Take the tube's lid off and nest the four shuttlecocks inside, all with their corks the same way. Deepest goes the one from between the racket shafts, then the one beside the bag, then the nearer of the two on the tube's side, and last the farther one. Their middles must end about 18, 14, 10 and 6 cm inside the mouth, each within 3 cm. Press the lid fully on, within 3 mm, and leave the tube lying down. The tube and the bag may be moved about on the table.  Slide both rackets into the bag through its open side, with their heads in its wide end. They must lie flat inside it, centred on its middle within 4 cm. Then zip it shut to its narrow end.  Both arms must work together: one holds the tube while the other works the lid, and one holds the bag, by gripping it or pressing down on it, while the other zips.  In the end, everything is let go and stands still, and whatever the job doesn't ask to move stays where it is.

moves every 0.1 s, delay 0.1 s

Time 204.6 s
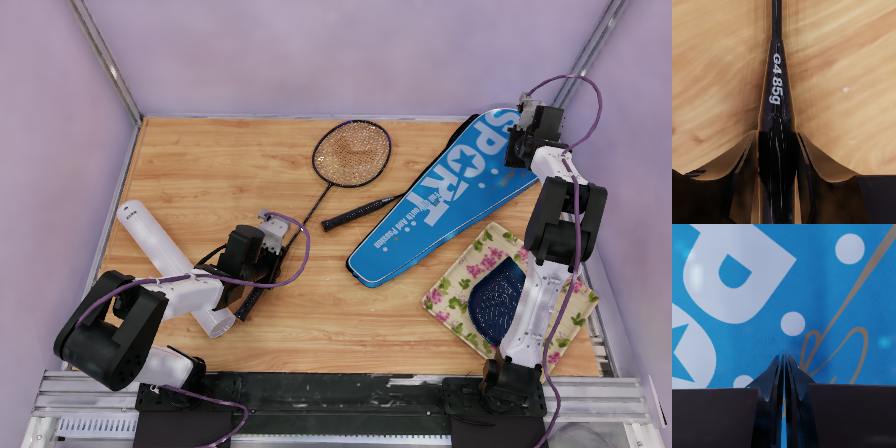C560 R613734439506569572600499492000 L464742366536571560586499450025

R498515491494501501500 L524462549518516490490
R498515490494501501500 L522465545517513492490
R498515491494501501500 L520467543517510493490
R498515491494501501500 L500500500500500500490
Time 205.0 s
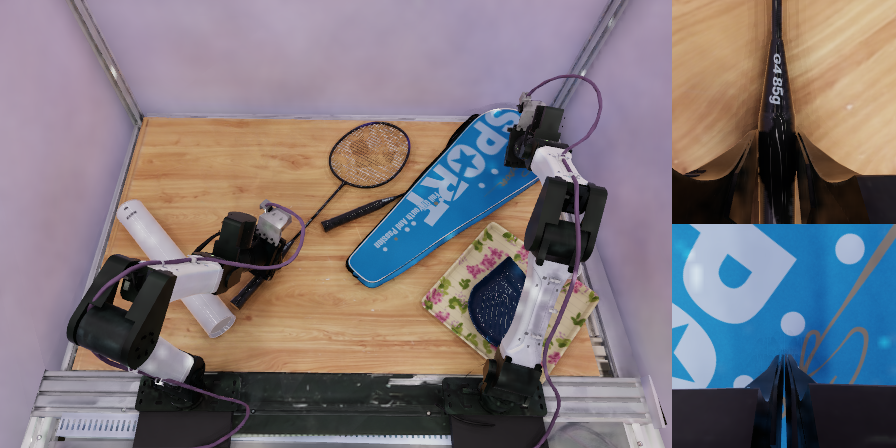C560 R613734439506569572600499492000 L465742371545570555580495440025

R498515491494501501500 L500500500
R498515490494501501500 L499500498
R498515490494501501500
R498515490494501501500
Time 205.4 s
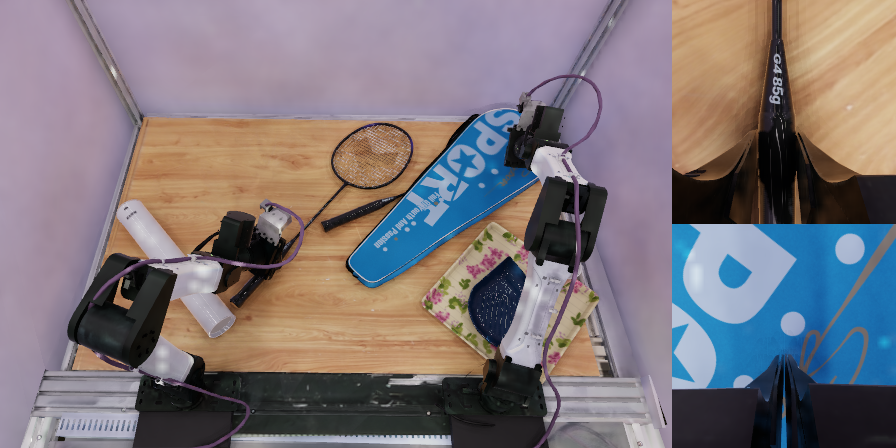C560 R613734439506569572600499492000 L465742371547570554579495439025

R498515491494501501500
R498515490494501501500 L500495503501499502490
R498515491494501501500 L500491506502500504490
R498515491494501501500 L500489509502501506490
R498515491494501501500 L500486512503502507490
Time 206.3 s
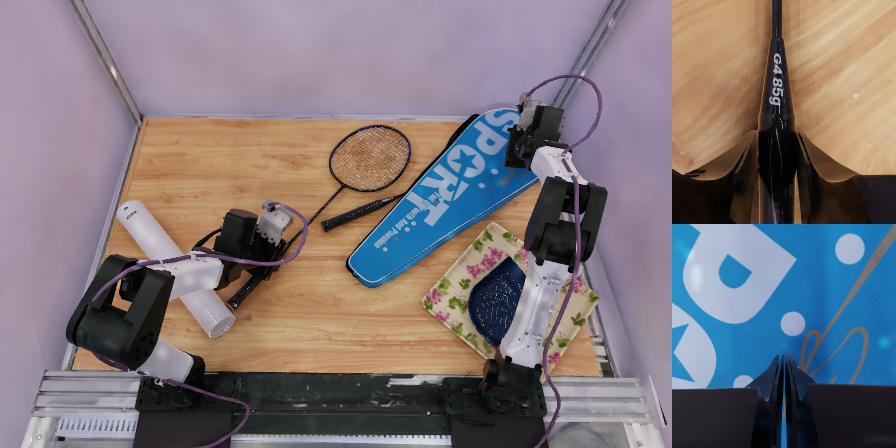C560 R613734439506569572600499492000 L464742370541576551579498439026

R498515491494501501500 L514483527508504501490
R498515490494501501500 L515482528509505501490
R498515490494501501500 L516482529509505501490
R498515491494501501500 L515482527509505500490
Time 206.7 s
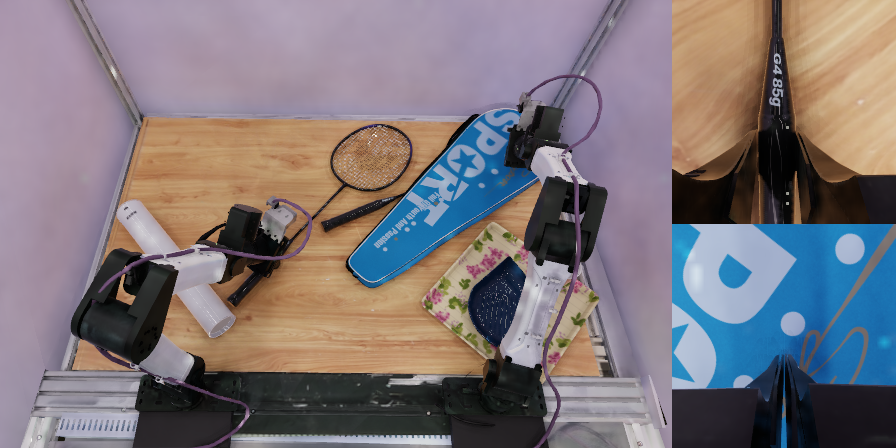C560 R613734439506569572600499492000 L464742372540577549578500437025

R498515490494501501500 L514482525509504499490
R498515490494501501500 L513482523509503498490
R498515490494501501500 L513482522509503498490
R498515491494501501500 L513482522509503498490
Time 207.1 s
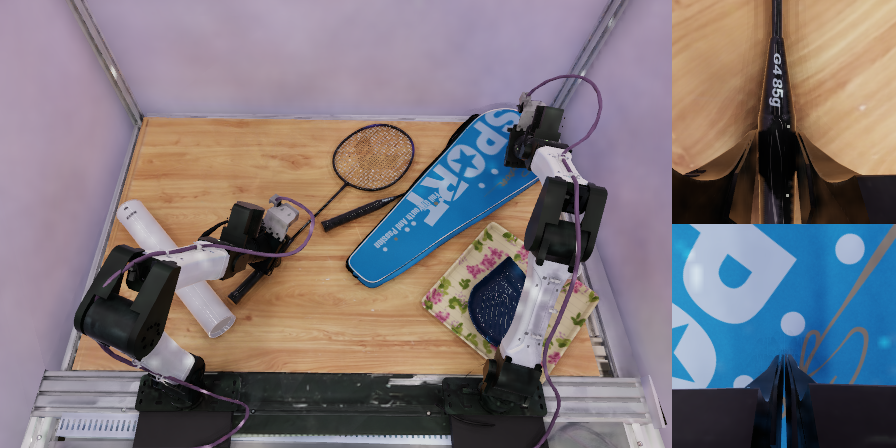C560 R613734439506569572600499492000 L464742372539578549578501437025

R498515491494501501500 L513482522509503498490
R498515491494501501500 L513482521509503498490
R498515491494501501500 L511482519509502497490
R498515491494501501500 L509483517509501497490
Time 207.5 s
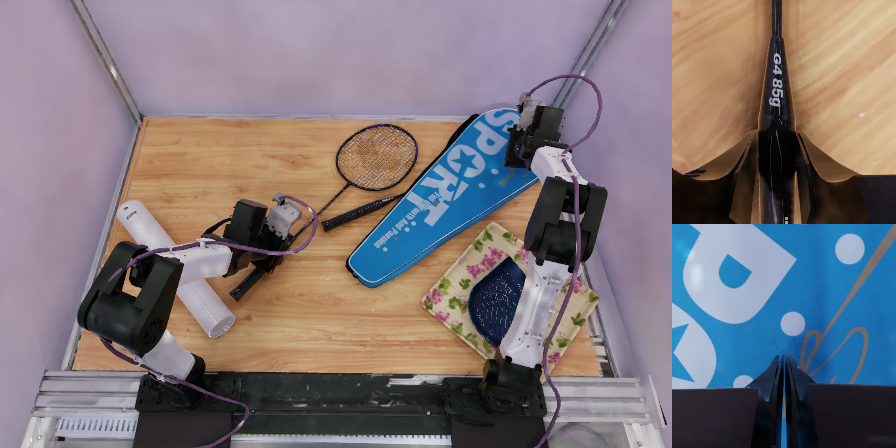C560 R613734439506569572600499492000 L466742374539578549576502435025

R498515491494501501500 L507484516508501496490
R498515490494501501500 L506485514507500496490
R498515491494501501500 L505487512506500497490
R498515491494501501500 L504490508505500497490
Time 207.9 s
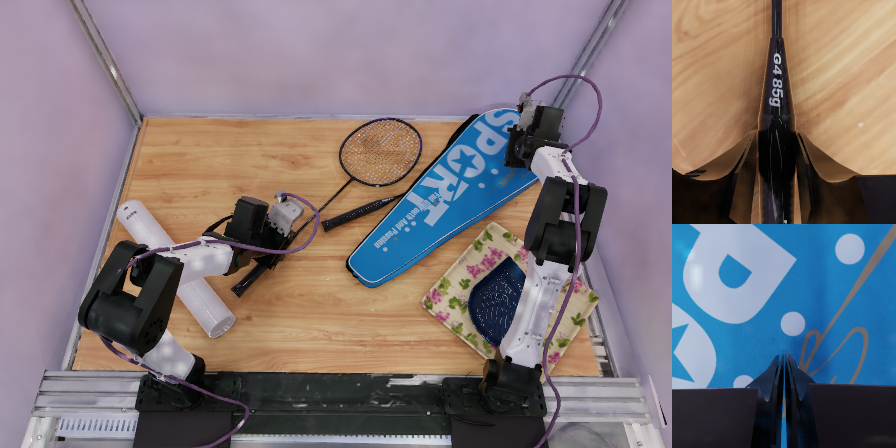C560 R613734439506569572600499492000 L467740376541575552576504435025

R498515491494501501500 L502493504503500498490
R498515491494501501500 L501496502
R498515490494501501500 L500497499
R498515490494501501500 L500498499
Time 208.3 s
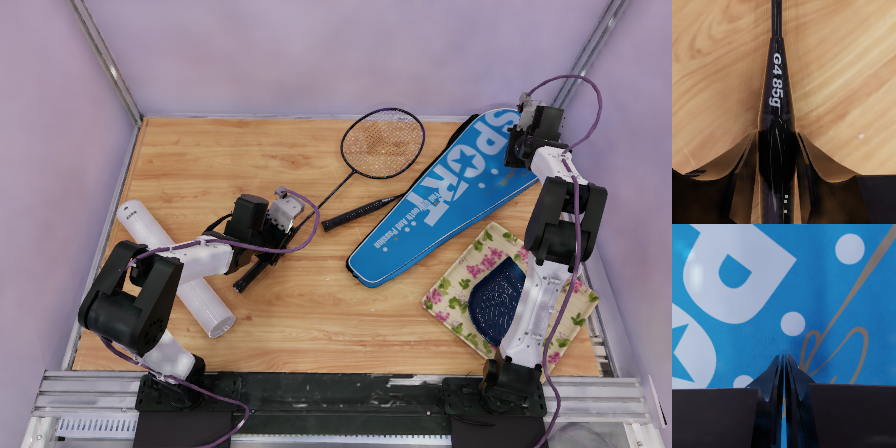C560 R613734439506569572600499492000 L468739378541574554576505435025

R498515491494501501500 L500499498
R498515491494501501500 L499501498
R498515491494501501500 L499502497
R498515490494501501500 L499503497
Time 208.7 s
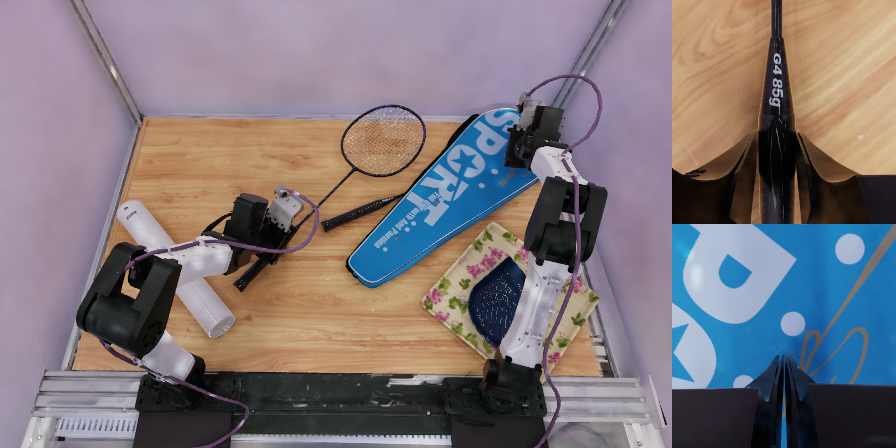C560 R613734439506569572600499492000 L468737378542573554576505435025

R498515491494501501500 L500503497
R498515490494501501500 L500503497
R498515490494501501500 L499503497
R498515491494501501500 L499502498
R498515490494501501500 L499503498498500501490
R498515490494501501500 L500503499497500502490
R498515491494501501500 L500503500496500503490
R498515490494501501500 L500503501495500504490
R498515491494501501500 L501503504495500505490
R498515491494501501500 L501504505495500505490
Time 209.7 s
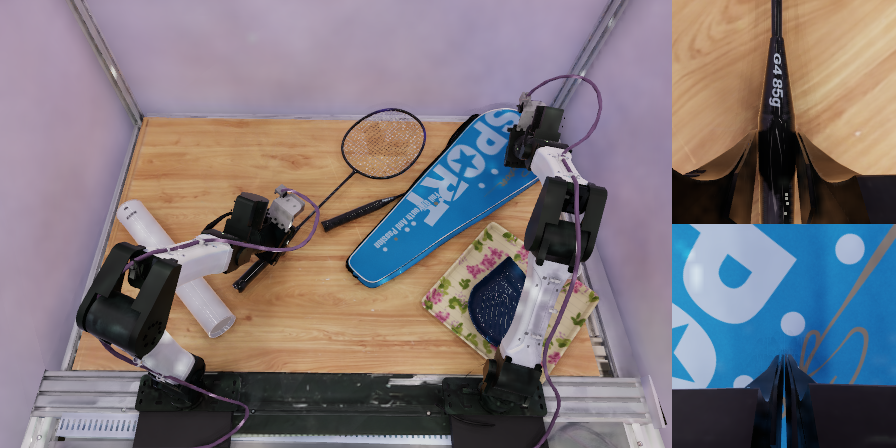C560 R613734439506569572600499492000 L468737378542574553576504435025

R498515490494501501500 L500507503494500506490
R498515491494501501500 L499509501493501507490
R498515491494501501500 L499508500495501506490
R498515490494501501500 L498507500496500505490
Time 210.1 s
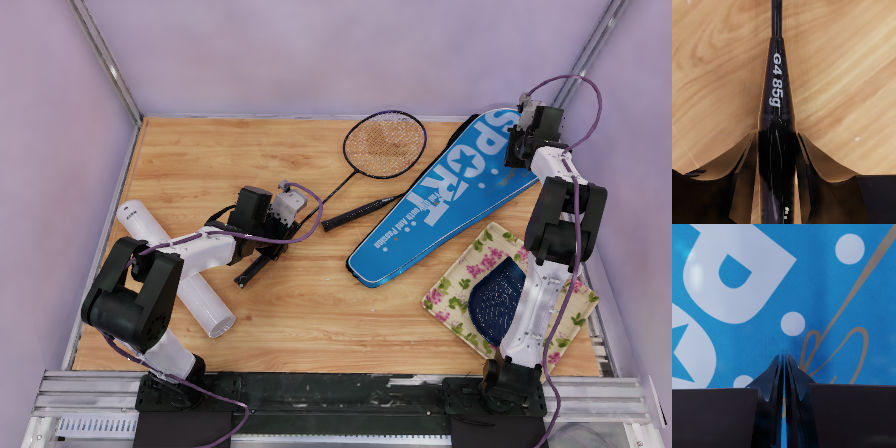C560 R613734439506569572600499492000 L469737379541577550575503434025

R498515490494501501500 L498507499497500505490
R498515491494501501500 L498507500498500504490
R498515491494501501500 L498506501498500504490
R498515491494501501500 L498505502499500503490
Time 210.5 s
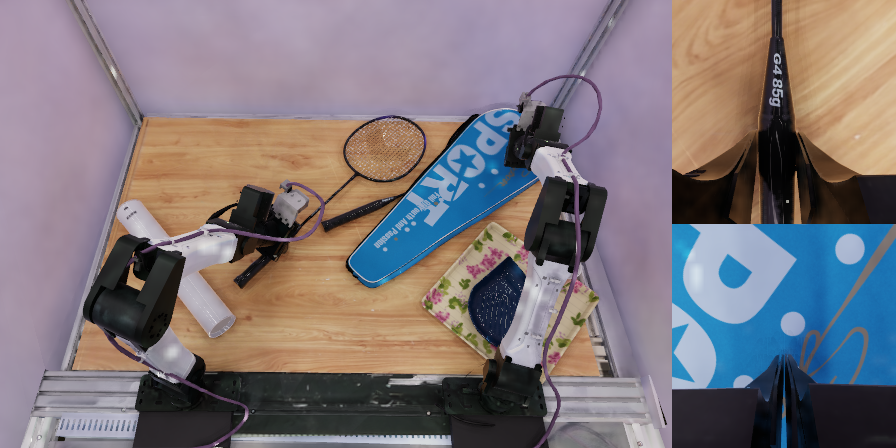C560 R613734439506569572600499492000 L469738379539578548575503434025

R498515490494501501500 L498503501
R498515490494501501500
R498515490494501501500
R498515491494501501500
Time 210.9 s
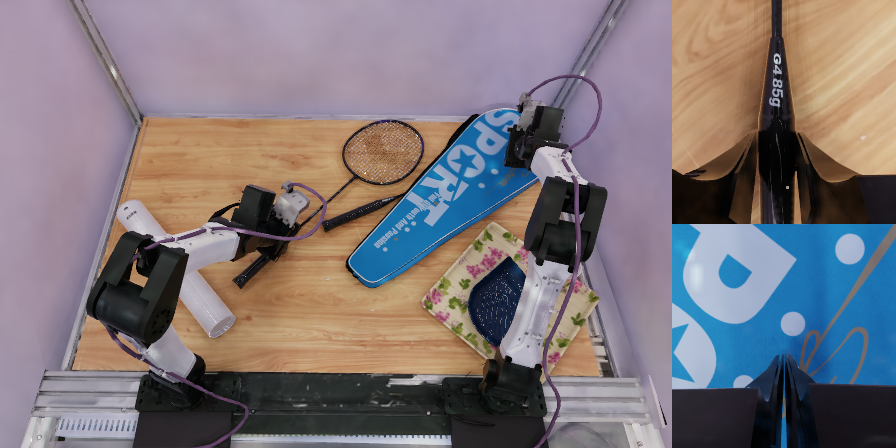C560 R613734439506569572600499492000 L468739379537580547575504434025

R498515491494501501500
R498515491494501501500
R498515491494501501500
R498515490494501501500 L503500504500501500490
R498515491494501501500 L506500508500503500490
R498515490494501501500 L508500511500504500490
R498515491494501501500 L508501510500505500490
R498515491494501501500 L509502508499506499490
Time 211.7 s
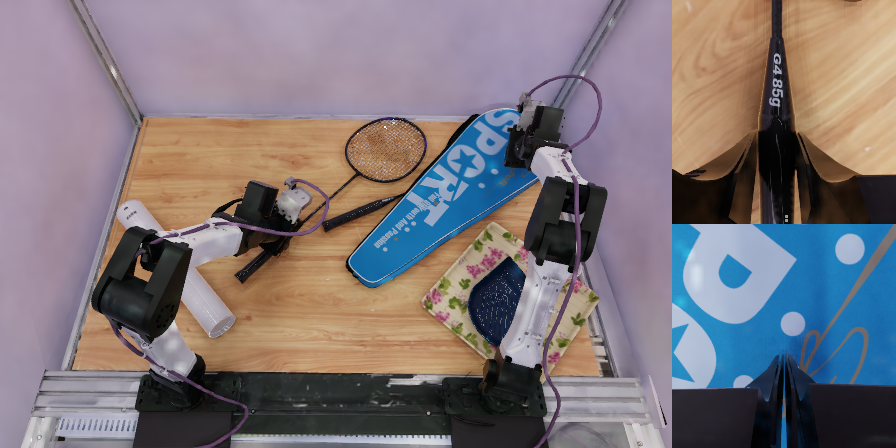C560 R613734439506569572600499492000 L469739382537580548574506433025

R498515491494501501500 L509502507499507499490
R498515490494501501500 L508502504499506498490
R498515490494501501500 L505501500499504498490
R498515491494501501500 L504500499498503498490
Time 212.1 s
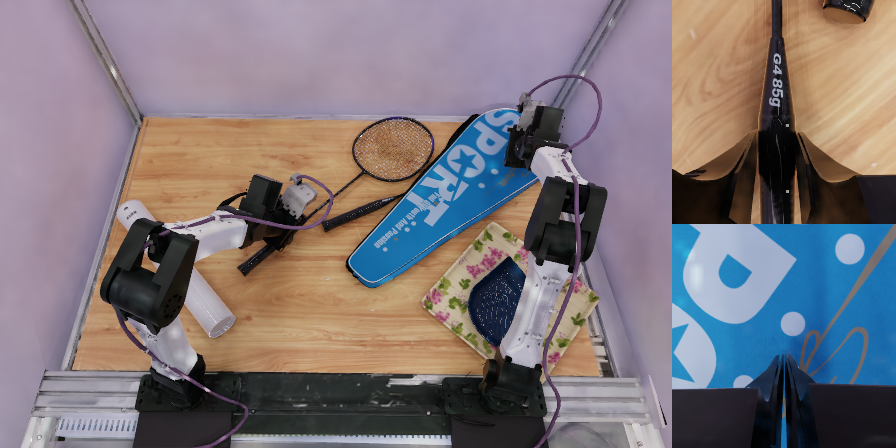C560 R613734439506569572600499492000 L471739385539580546571507430025

R498515491494501501500 L505498501499503498490
R498515490494501501500 L506497503499504498490
R498515490494501501500 L506496504499504497490
R498515491494501501500 L505498501498503497490
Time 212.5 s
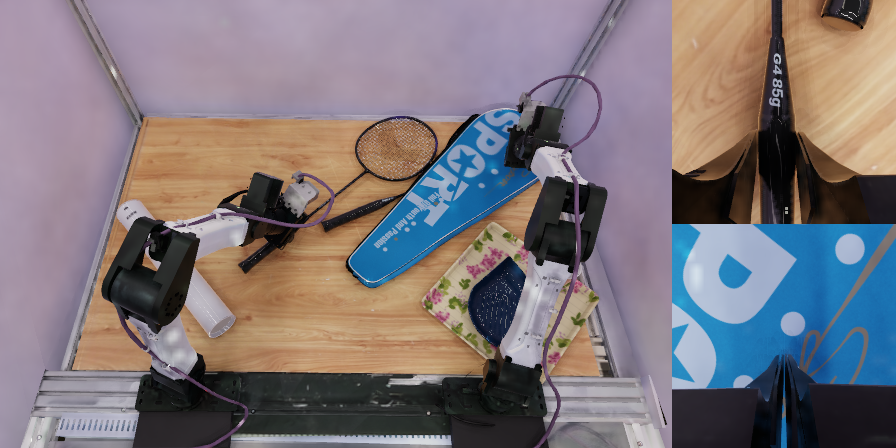C560 R613734439506569572600499492000 L472738387540579546569507428025

R498515491494501501500 L503500499498503498490
R498515490494501501500 L504501500498503498490
R498515490494501501500 L506502504498504498490
R498515490494501501500 L507501507498505498490
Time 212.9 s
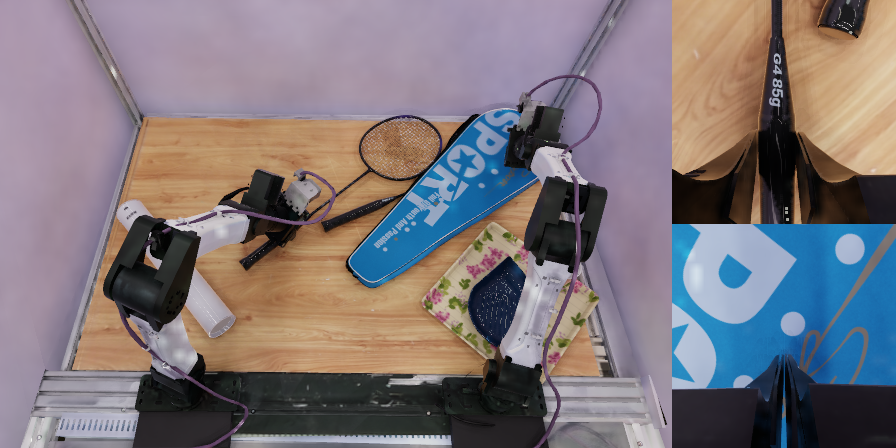C560 R613734439506569572600499492000 L473737388541579545568507427025

R498515490494501501500 L507501507498505498490
R498515491494501501500 L506500505498505498490
R498515490494501501500 L506501503498504498490
R498515490494501501500 L506501503498504498490
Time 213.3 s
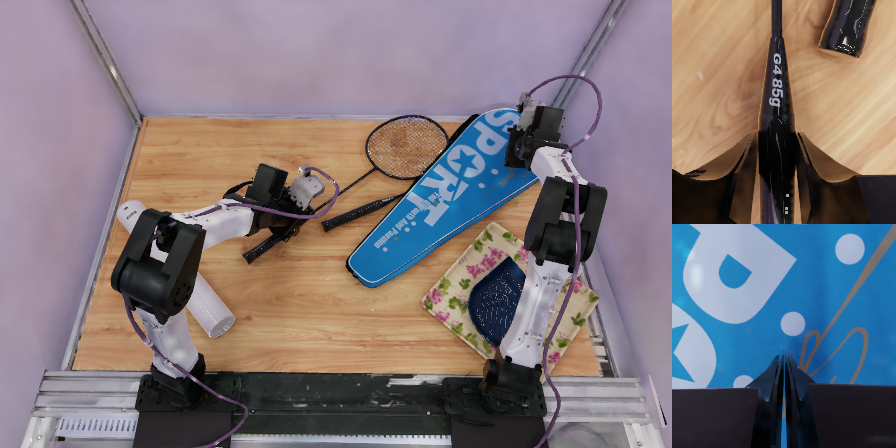C560 R613734439506569572600499492000 L476737391543579544565507424025

R498515490494501501500 L506501503498504498490
R498515490494501501500 L504501501498504498490
R498515491494501501500 L502501499498503498490
R498515491494501501500 L501501497498502498490
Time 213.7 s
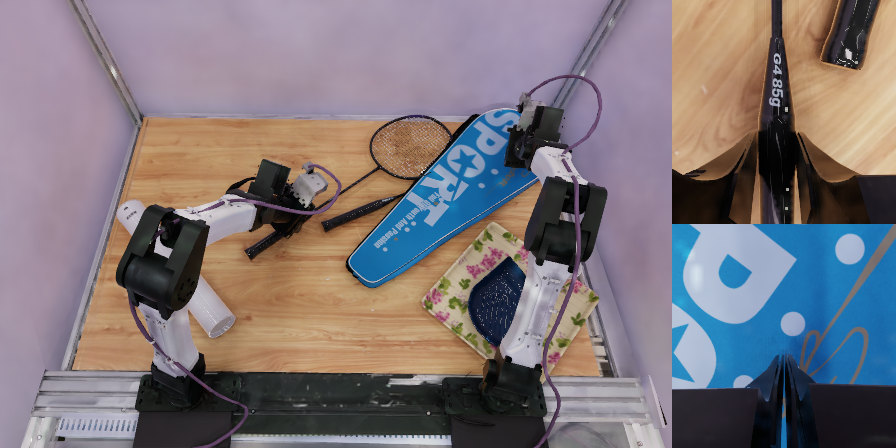C560 R613734439506569572600499492000 L477737393544579543563507423025

R498514490494501501500 L501501497498501498490
R498515491494501501500 L501501497498501498490
R498515491494501501500 L501501498498501498490
R498514491494501501500 L501501498498501498490
R498515491494501501500 L501501498
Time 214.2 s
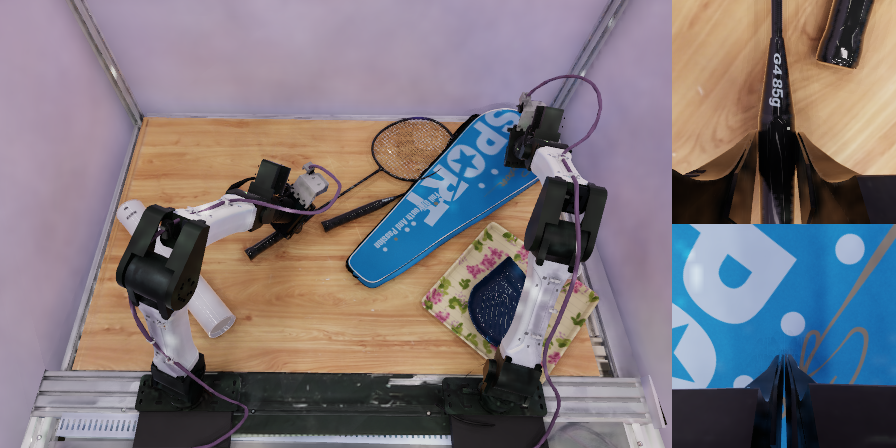C560 R613734439506569572600499492000 L477738392545579541562506422025

R498514491494501501500
R498515490494501501500
R498515491494501501500
R498515491494501501500
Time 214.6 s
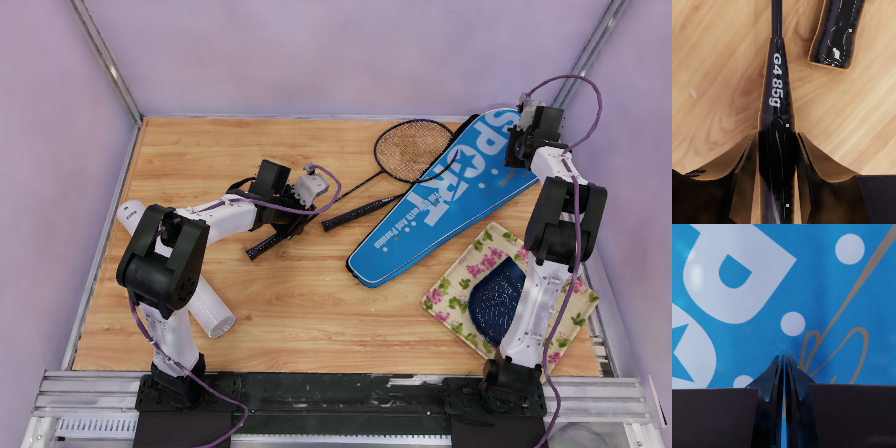C560 R613734439506569572600499492000 L478738391546579540562504421025

R498515490494501501500
R498515490494501501500
R498515491494501501500
R498515491494501501500 L501500504499501499490
R498515491494501501500 L504501507498502499490
R498515490494501501500 L508501511498504498490
R498515490494501501500 L511500512498505498490
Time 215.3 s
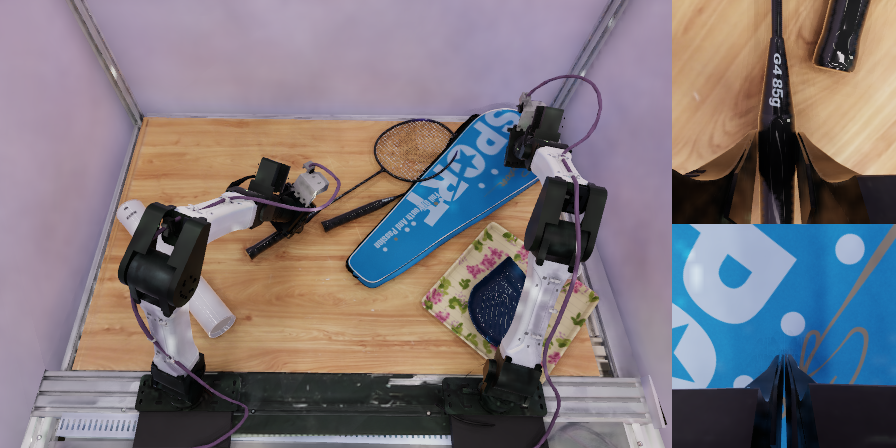C560 R613734439506569572600499492000 L478738393547579539561503421025

R498515491494501501500 L517500513499507499490
R498515491494501501500 L522499516500508500490
R498515490494501501500 L527500517501510500490
R498515490494501501500 L529500516502510501490
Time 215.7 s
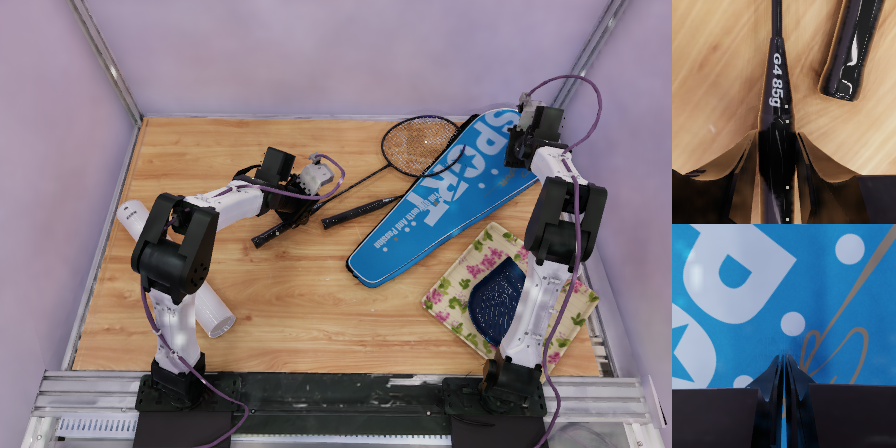C560 R613734439506569572600499492000 L482738400549579537558502419025

R498514491494501501500 L532502512501510501490
R498515490494501501500 L536501509501510501490
R498515491494501501500 L538501508500510500490
R498514490494501501500 L537501507500509500490
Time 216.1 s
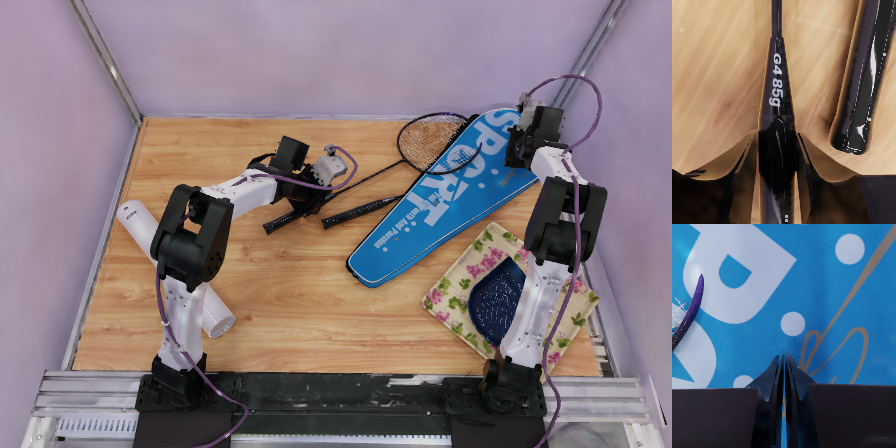C560 R613734439507569572600499492000 L490739407551579535552504414025

R497515490493501502500 L538500507500509500490
R496516488493500502500 L543499507501509499490
R494517488492500502500 L547498506502510499490
R493517488492500502500 L549497506503510499490
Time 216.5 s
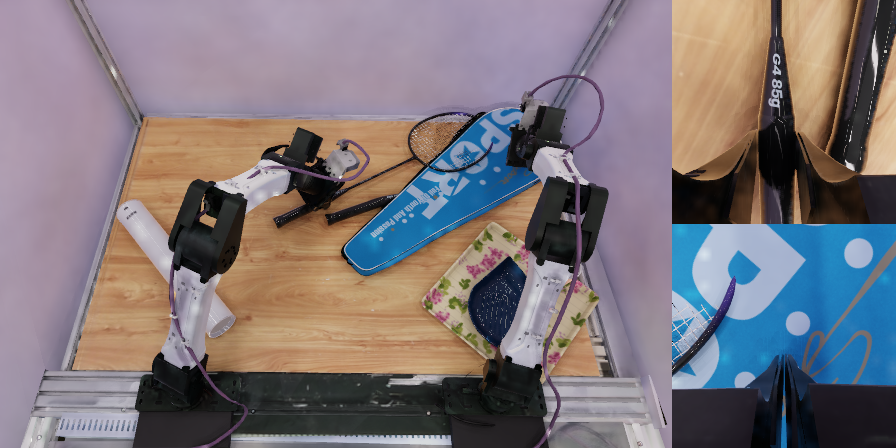C560 R615734440507568573600498491000 L496740411551580532549503413025

R494516489493500502500 L549496504503510499490
R495515489493500502500 L545498502502509499490
R496515489493500502500 L539500499501507500490
R495515488493500502500 L537501498500506500490
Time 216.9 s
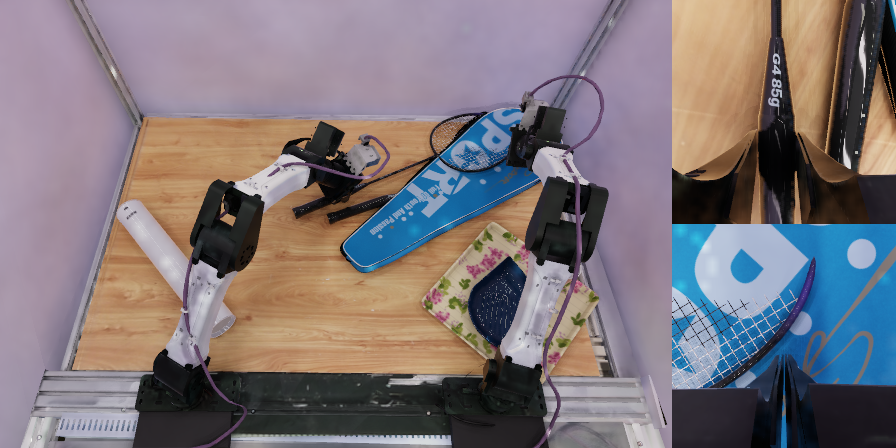C560 R615734440508568573600498491000 L507739415554578530544504410025

R496515488493500502500 L532499496501505500490
R495515488493500502500 L530499495501504500490
R495515488493500502500 L528498494501503500490
R495515488493500502500 L530499495501503499490
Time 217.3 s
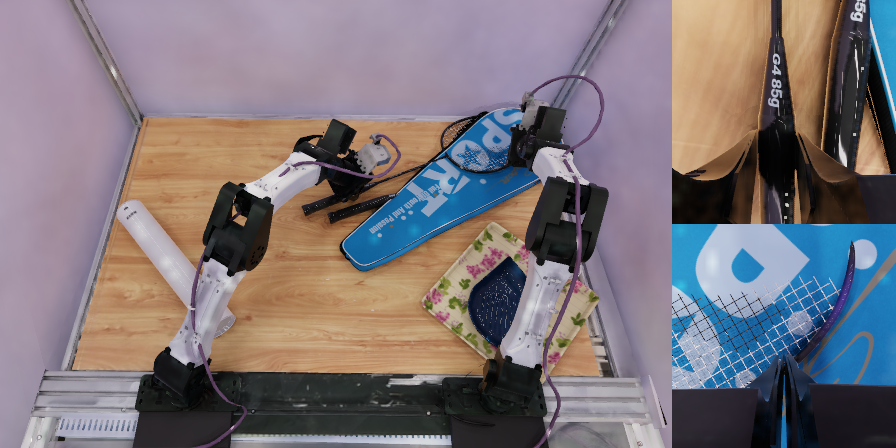C560 R615734440508568573600498491000 L513739417554579529541504409025

R495515488493500502500 L528499494501503499490
R495515488493500503500 L529499494501503498490
R494515488493500503500 L530498493502503498490
R494515488493500503500 L532499493502503497490
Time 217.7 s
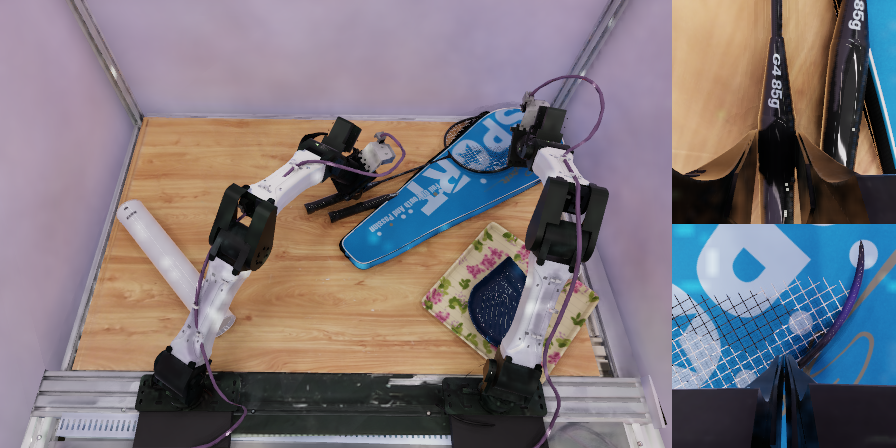C560 R615734440508568573600498491000 L515740417553580528541504409025

R493515488493500503500 L533499493502503497490
R493514488493499503500 L535498494502503497490
R492515489493499503500 L536498493502503497490
R492515489493499503500 L534498492502503496490
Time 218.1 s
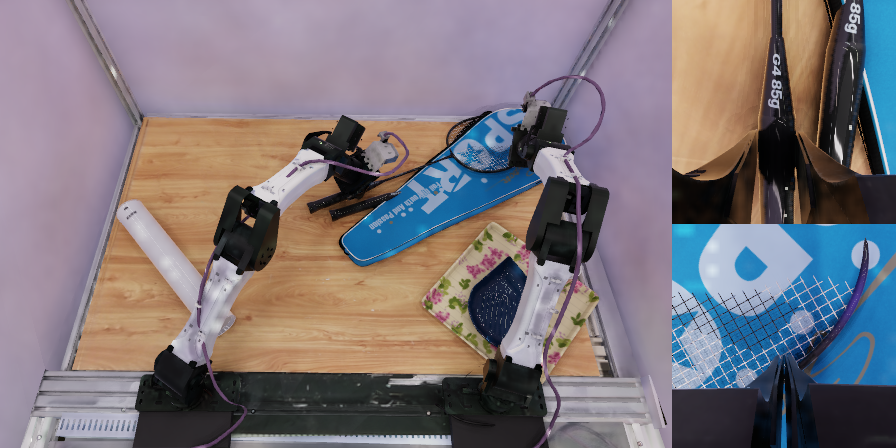C560 R616734440509567573599497490000 L517740418552581527541504409025

R490515489493499503500 L531499491502503496490
R490515489493499503500 L530499492503503496490
R490514489493499503500 L529498492503503496490
R490515489493499503500 L529498492503503496490
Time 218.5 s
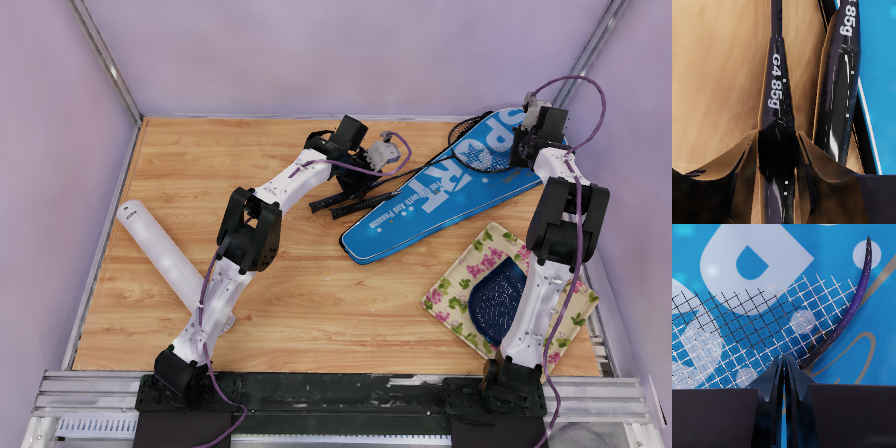C560 R617734440509568573599497490000 L517740418552581527541504409025

R490514489493499503500 L529498492503503496490
R489514489493499503500 L527498493503503495490
R489515489493498503500 L526498494503503495490
R489514489493498503500 L525498495503504495490
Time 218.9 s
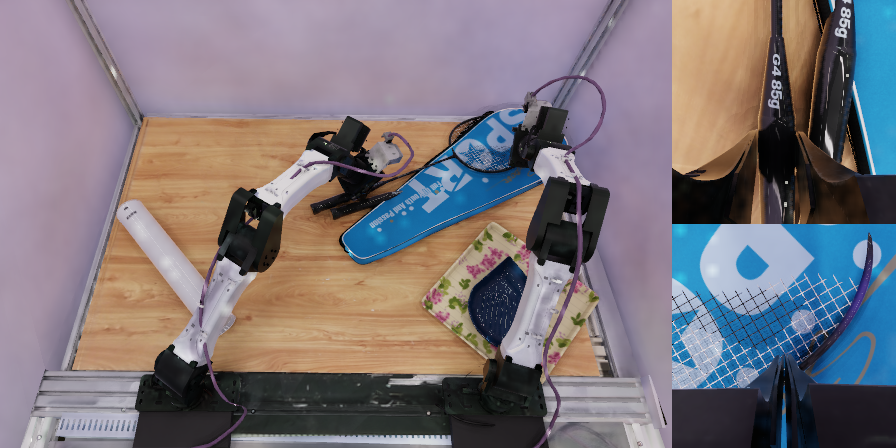C560 R617734440510568573599497489000 L518740417551581527541504409025

R489514489493498503500 L525498495503504495490
R489514489493498504500 L524498496503504495490
R488514489493498504500 L523498496503504495490
R488514489493498504500 L521498497503504495490
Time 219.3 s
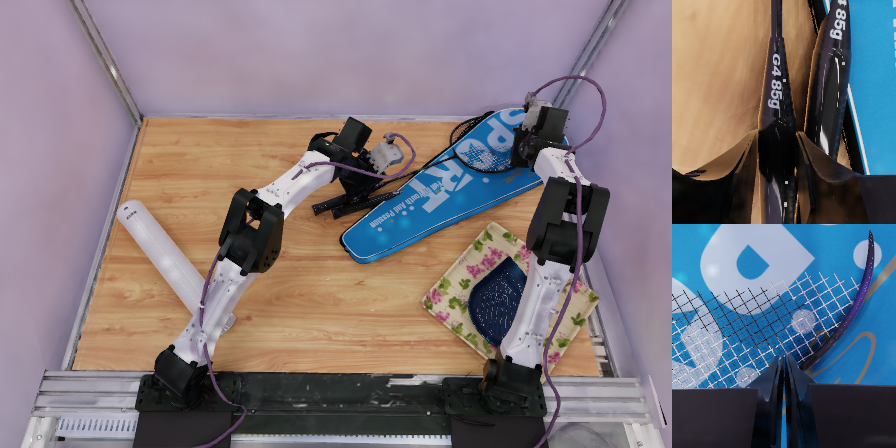C560 R617734440510568573599497489000 L519740417551581528542504409025

R487514490493498504500 L520498498503504495490
R487514490493498504500 L520498498503504495490
R487514490493498504500 L520498498503504495490
R487514490493498504500 L520498498503504495490
R487514490493498504500 L520498498503504495490
R487514490493498504500 L520498498503504495490
R487514490493498504500 L519498498503504495490
R487514490493498504500 L519498498503504495490
R487514490493498504500 L519498498503504495490
R487514490493498504500 L519498498503504495490
R486514490493498504500 L510498499503503497490
R487514490493498504500 L501498500502502499490
R487514490493498504500 L493498501502503500490
R487514490493498504500 L487498502502503501490
R487514490493498504500 L485499502502503502490
R487514490493498504500 L481498502502505502490
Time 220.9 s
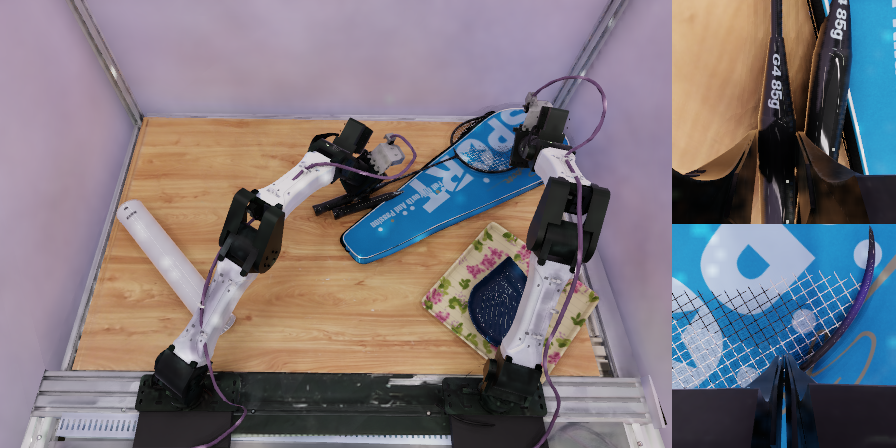C560 R617734440510568573599497489000 L519740417552581528542505409025

R486514490493498504500 L478497502502507502490
R487514490493498504500 L476497502502508502490
R487514490493498504500 L474496500502509503490
R487514490493498504500 L472496498502511504490
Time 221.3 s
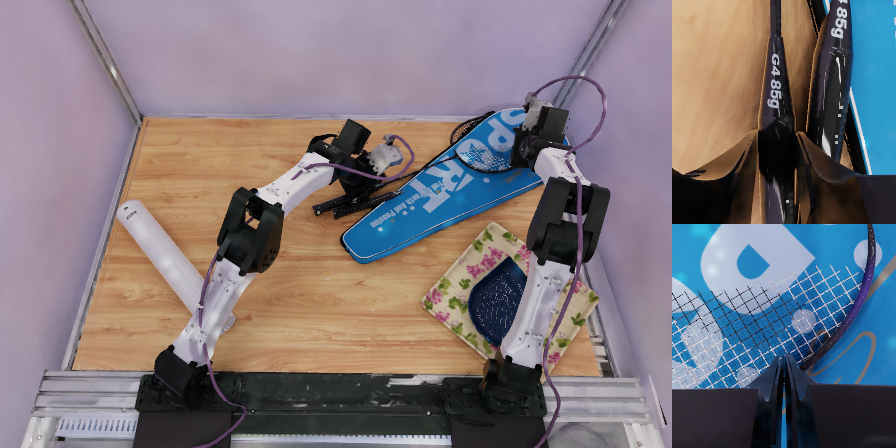C560 R617734440510568573599497489000 L519741417554580528540505409025

R487514490493498504500 L473496497501510504490
R487514490493498504500 L471496494500512505490
R487514490493498504500 L470497492500513505490
R487514490493498504500 L470497491500512505490
